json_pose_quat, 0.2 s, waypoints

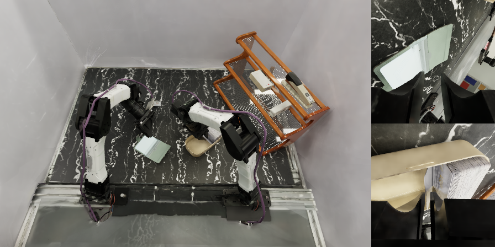R 271 -130 51, 19 -29 -94, 61 -72 34, 9. L 276 130 60, -39 -64 -66, -34 -57 75, 23. Camera -179 -40 931, 51 0 -86, 1 -100 1
{"right": {"position": [0.271, -0.130, 0.051], "rotation": [0.171, 0.926, 0.334, 0.039], "gripper": 0.009}, "left": {"position": [0.276, 0.130, 0.060], "rotation": [0.395, 0.879, -0.243, -0.110], "gripper": 0.023}}

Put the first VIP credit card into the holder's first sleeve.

{"right": {"position": [0.272, -0.126, 0.056], "rotation": [0.088, 0.937, 0.337, 0.021], "gripper": 0.008}, "left": {"position": [0.273, 0.134, 0.062], "rotation": [0.391, 0.879, -0.246, -0.117], "gripper": 0.022}}
